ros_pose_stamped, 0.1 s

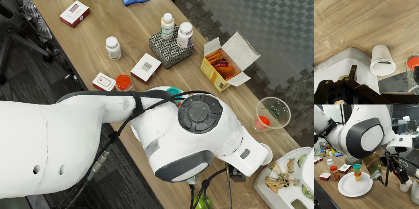R 731 -202 128, 37 -24 -90, 55 84 0, 82. Camera 468 -210 833, 20 32 -93, 84 -54 0
pose: {position: {x: 0.7313, y: -0.2021, z: 0.1283}, orientation: {x: 0.279, y: 0.933, z: -0.063, w: 0.217}}
gripper: {position: 0.0822}

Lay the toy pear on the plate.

pose: {position: {x: 0.6818, y: -0.2049, z: 0.1335}, orientation: {x: 0.308, y: 0.926, z: -0.068, w: 0.206}}
